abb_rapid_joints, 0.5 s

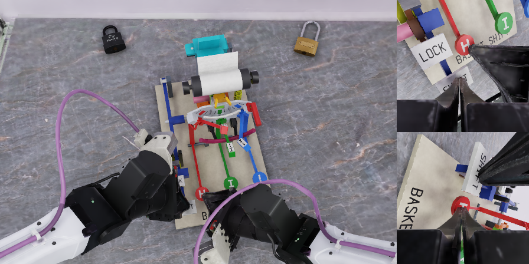R joints 51 85 25 26 -16 -84, 219 -2 73, 27 80 -54, 44 40 81, 0. L joints -47 76 42 -15 2 -42, 207 43 101, 42 -50 -76, -19 -87 46, 0. Camera 5 6 868, 42 1 -91, 0 -100 -1
T_ROB_R: MoveAbsJ [51.4,85.3,24.8,26.0,-16.4,-84.3], vmax, fine, tool0;
T_ROB_R: g_MoveTo 0.0;
T_ROB_L: MoveAbsJ [-46.6,76.0,41.6,-14.8,1.7,-42.5], vmax, fine, tool0;
T_ROB_L: g_MoveTo 0.0;

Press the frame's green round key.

T_ROB_R: MoveAbsJ [40.1,72.0,23.8,14.3,-25.1,-91.3], vmax, fine, tool0;
T_ROB_L: MoveAbsJ [-46.3,73.9,46.8,-21.9,1.5,-42.3], vmax, fine, tool0;
